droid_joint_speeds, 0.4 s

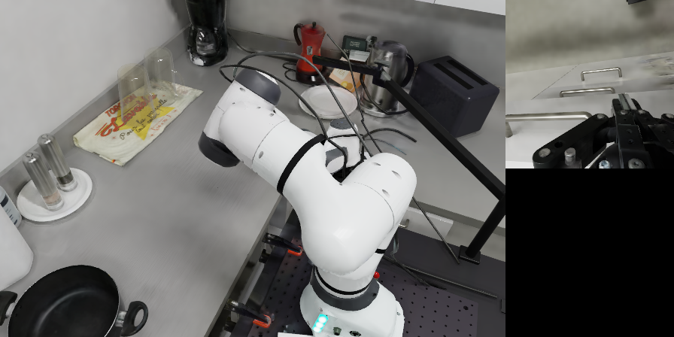R joints -15 81 -48 -118 87 141 -21, 46 -457 -60, -24 3 -97, 95 -20 -24, 0. Camera -7 456 984, 29 -64 -71, -91 -41 0

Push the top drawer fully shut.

[-0.17, 0.13, 0.16, 0.05, -0.06, 0.22, -0.44, 1.00]
